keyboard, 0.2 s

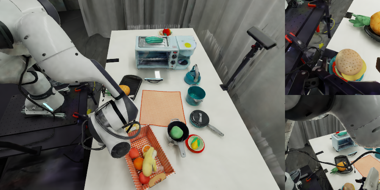R -200 683 396, -36 57 74, 90 1 43, 89. Camera 793, -1 79 62, 100 1 0

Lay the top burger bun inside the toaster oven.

> f2 w1 x1
